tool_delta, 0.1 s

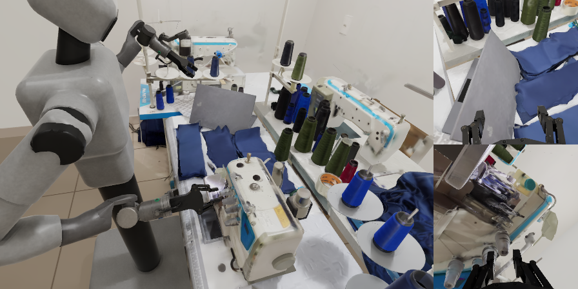R -3 594 464, 97 -4 25, -19 -75 64, 25. L -109 476 1088, 80 59 -14, -14 -4 -99, 72. Camera 786, 0 65 76, 100 0 0

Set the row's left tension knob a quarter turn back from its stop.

R499500508500500500499
